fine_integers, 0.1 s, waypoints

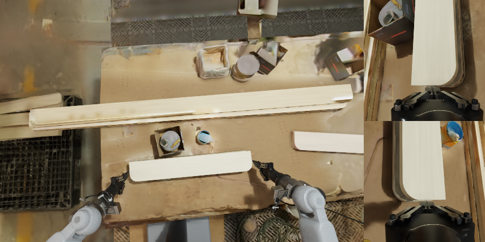R 439 -423 91, 45 32 -83, 88 0 47, 0. L 429 204 91, 47 -30 -83, -88 -5 -47, 0. Camera 522 -72 1088, 14 -1 -99, -7 -100 0
43886,-42303,9071,19694,21339,8558,0,42867,20352,9126,-20146,20719,-8559,0

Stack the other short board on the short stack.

43990,-40828,7504,19566,21649,8777,0,42332,19372,7115,-19874,21169,-8770,0
